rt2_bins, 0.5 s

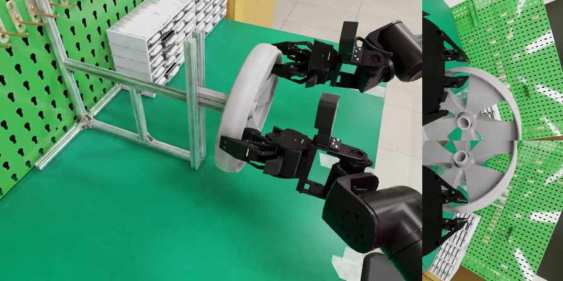R 670 -111 303, 99 10 -4, 10 -91 39, 38. L 667 151 281, 100 -2 -2, -2 -96 -27, 37. Camera 512 571 751, 28 -62 -73, -91 -41 0

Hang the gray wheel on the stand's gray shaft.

0 101 128 129 128 128 128 163 100 127 128 128 128 128 165
